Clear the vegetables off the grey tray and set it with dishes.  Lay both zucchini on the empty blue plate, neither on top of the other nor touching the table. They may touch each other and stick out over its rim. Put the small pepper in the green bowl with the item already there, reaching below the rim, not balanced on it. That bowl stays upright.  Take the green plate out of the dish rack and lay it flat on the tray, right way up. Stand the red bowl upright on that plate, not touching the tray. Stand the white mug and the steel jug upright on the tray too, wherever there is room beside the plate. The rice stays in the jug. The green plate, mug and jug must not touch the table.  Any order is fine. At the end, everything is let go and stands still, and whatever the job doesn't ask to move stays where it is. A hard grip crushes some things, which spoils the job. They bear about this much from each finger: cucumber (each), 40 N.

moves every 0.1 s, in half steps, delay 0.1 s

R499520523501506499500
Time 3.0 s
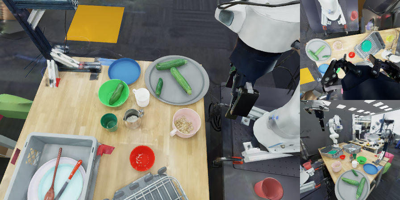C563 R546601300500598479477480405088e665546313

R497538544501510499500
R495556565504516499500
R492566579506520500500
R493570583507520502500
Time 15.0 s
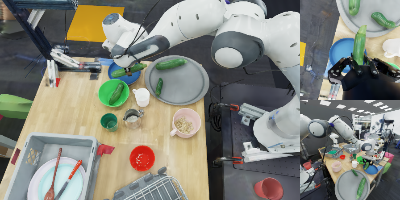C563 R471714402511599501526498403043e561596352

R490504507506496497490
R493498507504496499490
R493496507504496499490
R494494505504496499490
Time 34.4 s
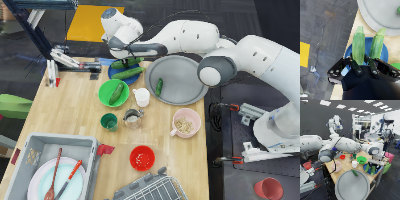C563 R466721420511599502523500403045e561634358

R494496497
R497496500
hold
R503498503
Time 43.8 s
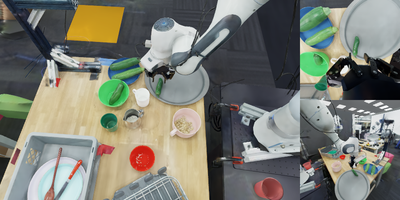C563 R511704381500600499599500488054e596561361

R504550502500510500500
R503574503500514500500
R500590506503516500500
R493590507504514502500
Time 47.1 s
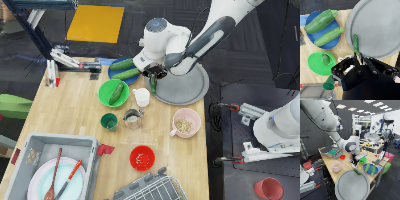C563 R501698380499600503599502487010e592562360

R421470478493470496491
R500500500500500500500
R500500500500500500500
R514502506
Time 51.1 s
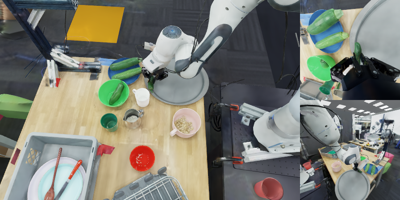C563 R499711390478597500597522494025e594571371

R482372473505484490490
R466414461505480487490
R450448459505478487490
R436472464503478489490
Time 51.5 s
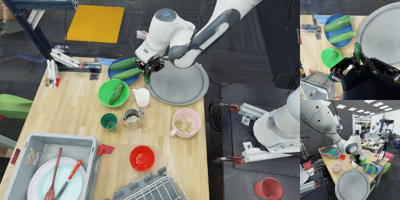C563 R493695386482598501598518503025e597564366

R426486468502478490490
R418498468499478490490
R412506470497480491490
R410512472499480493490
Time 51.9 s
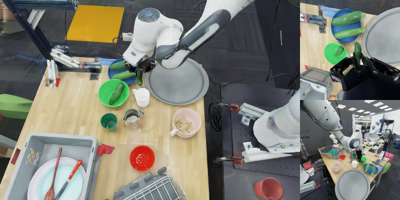C563 R483693381487599501598513514025e591568365

R409516473499482493490e428556491
R410520475500478492490
R409522476503474489490
R407520474503472489490
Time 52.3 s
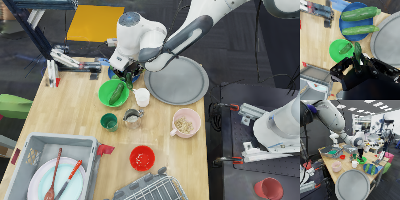C563 R471695376491600499597509523025e581576364

R405520474502472490490
R409520479502474490490
R417522485503476492490
R428520491503478492490
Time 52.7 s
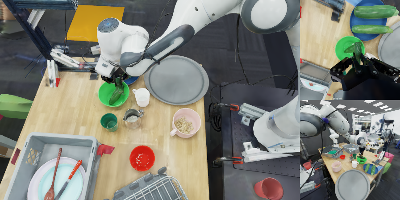C563 R459698372497600499594503535025e572586362

R448514497503484494490
R456512500503488497490
R462510500504490499490
R465508500504492499490
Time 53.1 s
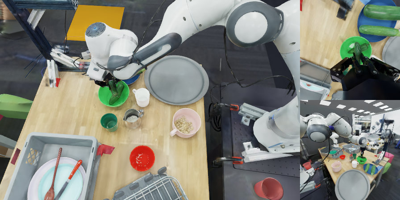C563 R453701370499600498592501540025e566594359

R468506498504492499490
R469504496506492500490
R470502495506492500490
R472502496506492500490
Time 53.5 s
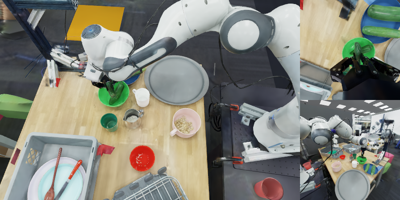C563 R450703370500600498591501541025e563598358

R475502496504492499490
R479498498504494499490
R483496499506494500490
R489494500506494500490
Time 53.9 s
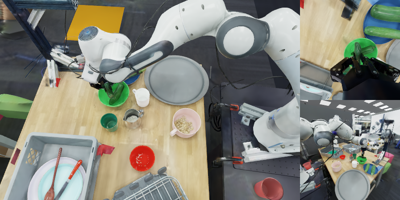C563 R448704369500600498591501542025e562601356

R492492500506494500490
R492492500506494500490
R492492500506494500490
R493492498
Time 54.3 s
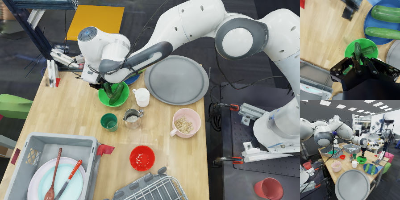C563 R447704369500600499590500543025e561601356

R496494498
R500494500
R503496503
R504496504
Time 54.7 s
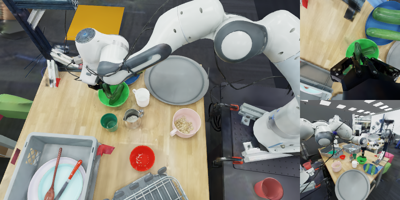C563 R446703369500600501590500544025e560602354

R506498503
R504498502
R504496499
R504496499
R504498499
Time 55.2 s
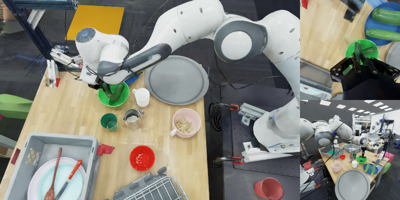C563 R446703369500600501590500544025e560602354

R504500499
R504500499
R503502497
R503502497
R503502497
R503500497
hold
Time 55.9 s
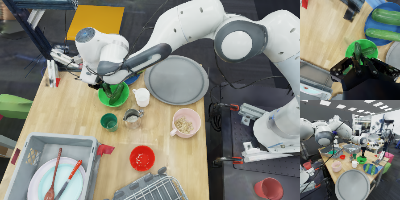C563 R447703369500600501590499545025e560601354

hold
hold
hold
hold
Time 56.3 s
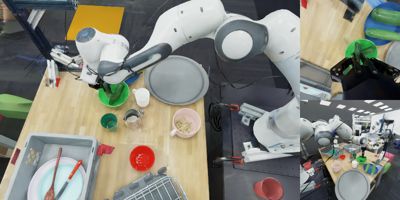C563 R447703369501600501589499545025e561601354

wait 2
R495526494501510501490
R489550491506520503490
R487560493506520503490
R485566495506514503490
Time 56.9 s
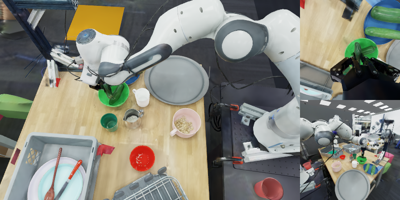C563 R448706368501600501592499540025e560602354

R483556497506508503490
R482544501506506503490
R480528505506506503490
R477518508506504503490
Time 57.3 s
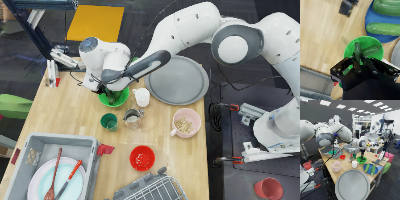C563 R448712367502600501592498538025e559604354

R476514509505504506490
R476512509505504506490
R477512508504504504514
R479514506506504503512
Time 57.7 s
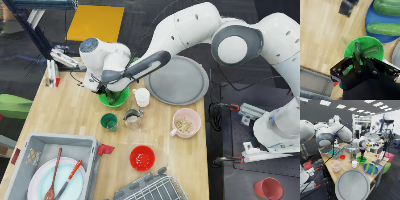C563 R448712367501600502592498538025e559605354

R480512505506504503512
R481510504
R487504504
R493500504
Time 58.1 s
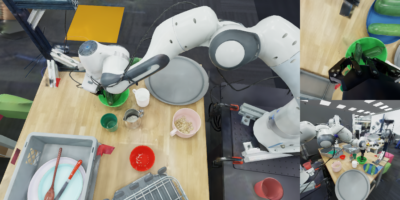C563 R446714367500600504593498537037e558607352

R497498506
R501496504
hold
R504498499
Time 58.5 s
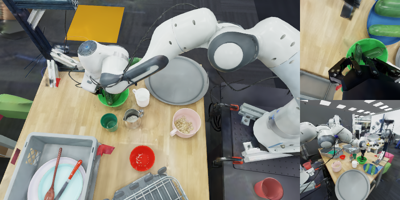C563 R445714368500600504593499536037e558607352

R504500499
R504470496
R504442496
R512410475497502497500
R524388455497504494500
R539402430498508489500
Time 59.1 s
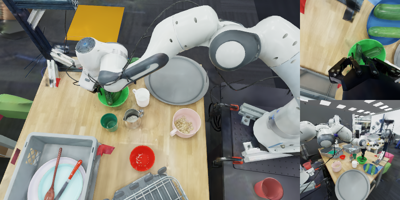C563 R443706367498600505593500536037e558604351

R555428413496510484500
R564454404495512483500
R568470400496514481500
R568476400496514481500
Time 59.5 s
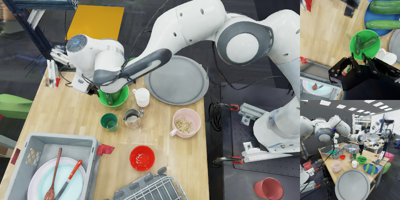C563 R446697356503600505595496531037e559596348

R567474402496514481500
R565470403495514483508
R565468406496514484508
R565468406496514484510e514440468
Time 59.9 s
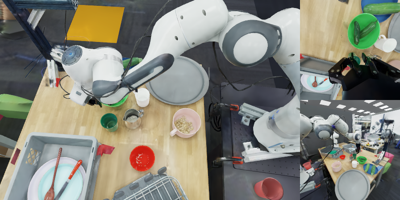C563 R451695342509600504596490525045e559591345

R567470407498514483500e514444465
R567470407498512483506
R566472410499512484500
R566472413499512484500
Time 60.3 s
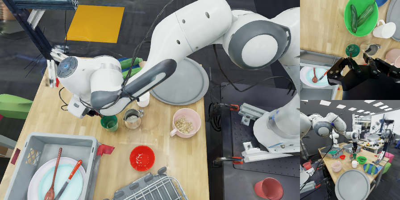C563 R455692328514599502597486519052e559587340

R565474414499514484500
R565474414501514483500
R565472411499516482500
R564472410499516482506
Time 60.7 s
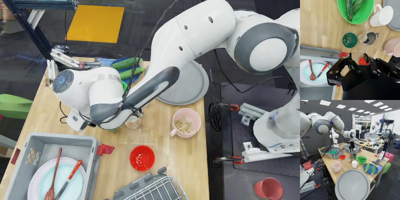C563 R461691315520598501597480513052e559585335

R562472409498516483506
R561472410498514483506
R561472410498514483500
R561472410498514483500
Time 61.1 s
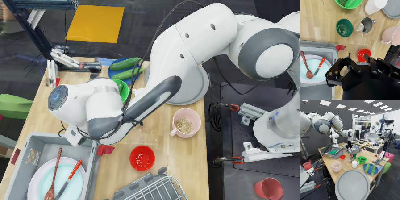C563 R465689302526597499596474506059e558584331

R561470410498514483500
R558470410498514483500
R558470410498514483500
R557470411499514484505
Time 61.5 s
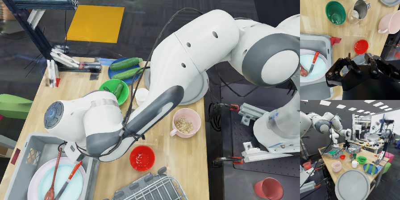C563 R471687288532595497595468500059e558584326

R554468411499514484505
R552468412498514483505
R551466411498514483500
R548466411496516481500e501494460
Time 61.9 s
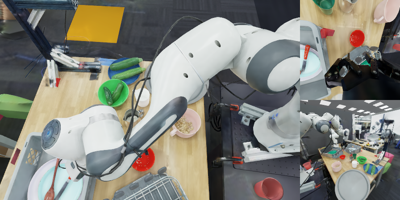C563 R477685275537593495593463494065e557583322

R547468409498520480500e498500460
R544470409498516483500
R542474411498512486500
R542480411498512486500
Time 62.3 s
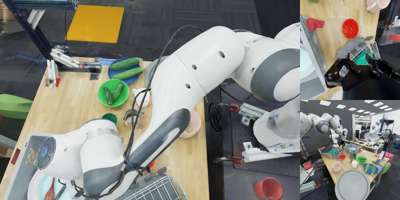C563 R482682262541591492590458487065e557584316

R542482411498512486500
R542490411496512484500
R541496409495514483500
R538508415496514481500
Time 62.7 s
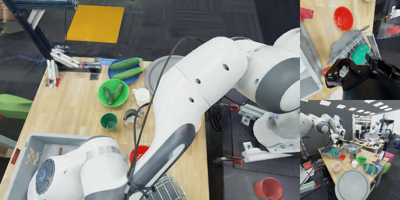C563 R487681249544589490587455482065e557585311

R533514425496514481500
R530514436495512483500
R521506455495510486500
R518502464495508489500
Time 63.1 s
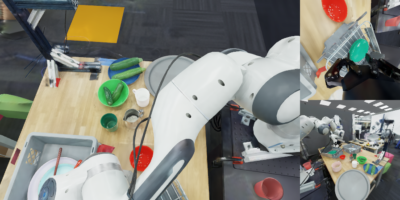C563 R490685240548587488584450477065e555589308

R515500469496506490500
R518498469495504491500
R518498469495504491500
R518498469495504491500
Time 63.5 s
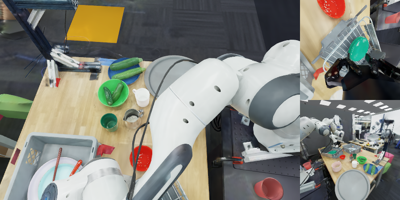C563 R491687237550586487582449476065e555591306

R515498469496504493500
R514498471496504493500
R514498471496504493500
R511496476495504494500
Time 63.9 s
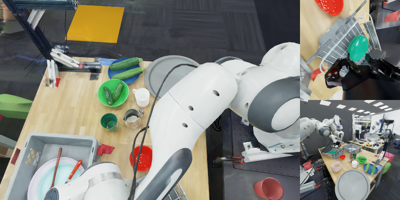C563 R492689234550585487582448475065e554592305

R509494480495504494500
R508490485495504494500
R506490486495504494500
R506488486496502496500
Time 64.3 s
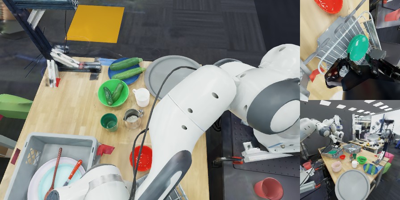C563 R493689234551585486581448475065e554593305

R509488486496502496500
R509490489
R507492493
R504494499
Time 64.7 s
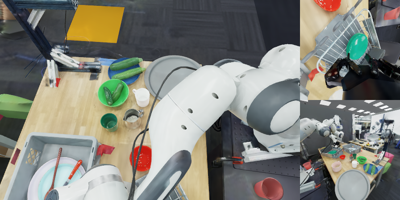C563 R493688232552584484580446475065e554593304

R504496502
R503498503
hold
hold
